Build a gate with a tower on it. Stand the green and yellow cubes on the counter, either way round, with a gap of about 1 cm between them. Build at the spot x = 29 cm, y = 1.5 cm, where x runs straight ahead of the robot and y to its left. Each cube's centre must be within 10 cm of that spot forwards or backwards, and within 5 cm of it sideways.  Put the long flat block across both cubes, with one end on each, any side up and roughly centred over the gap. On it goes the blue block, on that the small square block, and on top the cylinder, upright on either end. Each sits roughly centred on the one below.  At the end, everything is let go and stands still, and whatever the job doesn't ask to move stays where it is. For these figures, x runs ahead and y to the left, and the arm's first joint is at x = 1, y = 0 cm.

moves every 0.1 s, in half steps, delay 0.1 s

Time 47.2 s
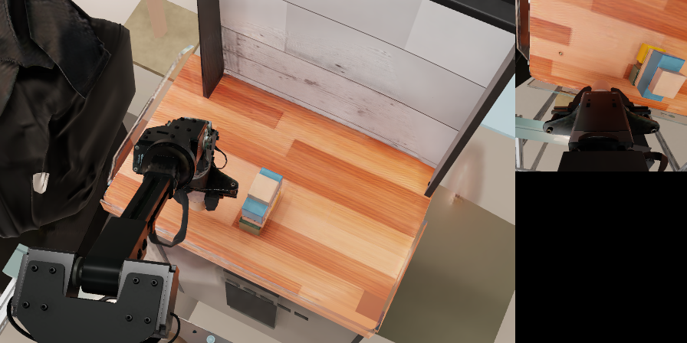C568 R488699323499600498402499518029

R585424506505504497490
R579466503
R569502503
R542520497498502498490
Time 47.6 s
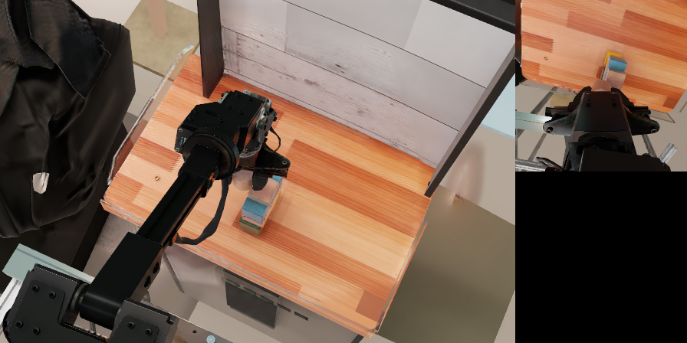C568 R501692324499600501402499519029

R522526495496502499490
R508516493
R507504495
R507500497
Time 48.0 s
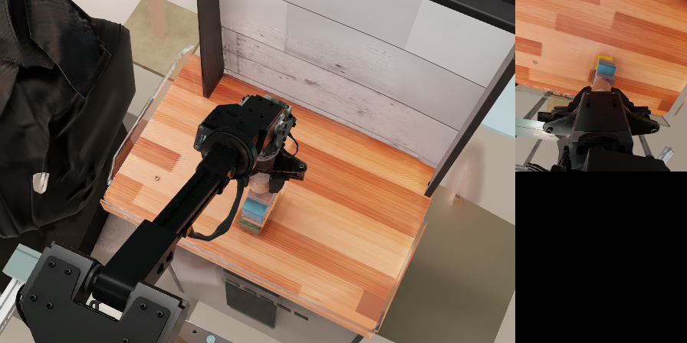C568 R502695324499600501402499520029

R505500497
R505500497
R507500497
R504500499
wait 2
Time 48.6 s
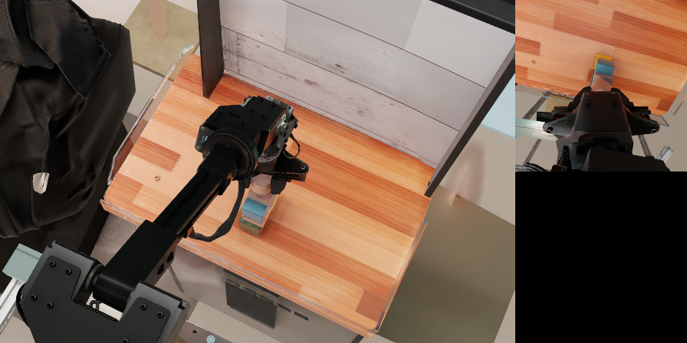C568 R503695324500600501402500519029

hold
R502504500
R500510498
R503514497
R501516496
R500512498
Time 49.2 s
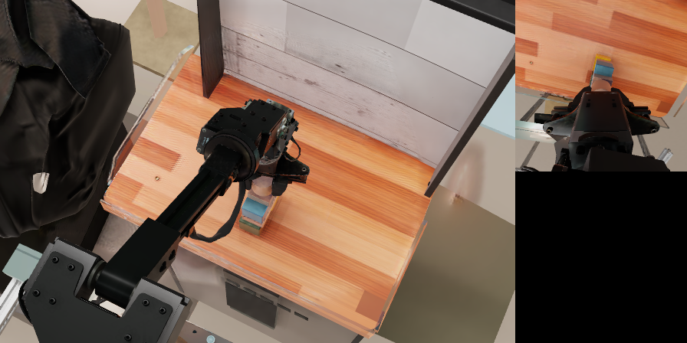C568 R503697324500600501402500519029

R500508500
R500504500
hold
R500502498498500500515
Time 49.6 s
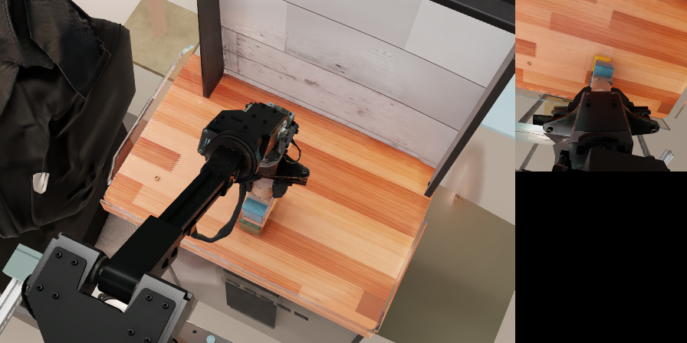C568 R503697324500600501402500519029

R500502498498500500515
R500500500500500500511
hold
R500486502500500500514
